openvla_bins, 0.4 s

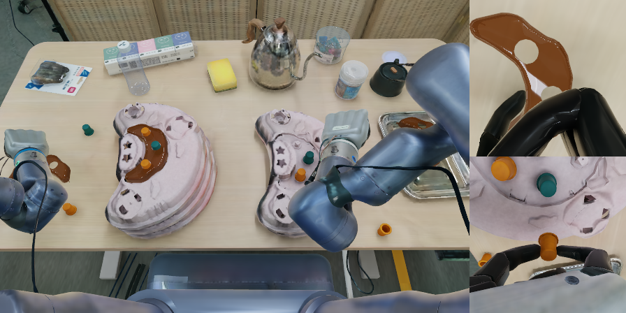R 230 -14 684, 22 46 86, 13 -89 44, 16, tips 3 100 108, -10 116 139, -19 80 94, -33 81 77, -49 81 65. L -503 20 790, -13 52 84, -34 -82 45, 46, tips 16 91 119, 36 128 140, 34 77 90, 45 78 69, 61 79 61. Camera 700, -1 -52 -86

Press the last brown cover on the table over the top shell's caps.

79 106 157 133 128 135 0 128 128 128 128 128 128 128 128 128 128 128 128 128 128 128 128 128 128 128 128 128 0 128 128 128 128 128 128 128 128 128 128 128 128 128 128 128
